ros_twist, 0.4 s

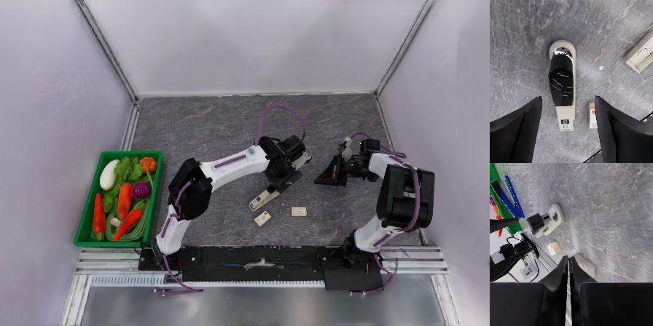R 267 -222 72, 27 75 -60, -16 -58 -80, 0. L 245 -72 88, 16 -27 -95, -82 -57 2, 55. Camera -162 16 963, 49 3 -87, 0 -100 -3

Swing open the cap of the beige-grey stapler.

right_twist: {linear: {x: 0.000, y: -0.001, z: 0.001}, angular: {x: -0.01, y: -0.02, z: -0.01}}
right_gripper: {position: 0.000}
left_twist: {linear: {x: 0.000, y: 0.000, z: 0.000}, angular: {x: 0.00, y: 0.00, z: 0.00}}
left_gripper: {position: 0.056}
